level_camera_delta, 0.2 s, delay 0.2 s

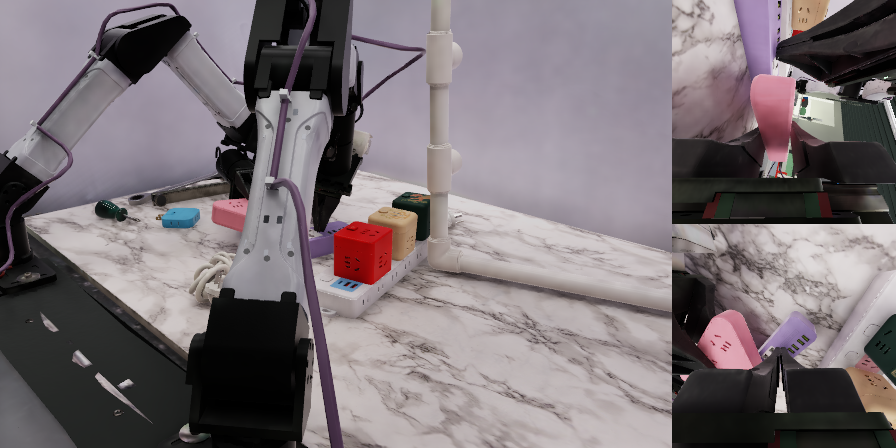R -21 321 893, -6 92 40, 95 17 -26, 0. L -120 314 901, 54 21 -81, 18 -97 -13, 33. Camera 369, 0 34 94, 100 0 0

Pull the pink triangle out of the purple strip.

R500525483490501500500 L502504503509502498467
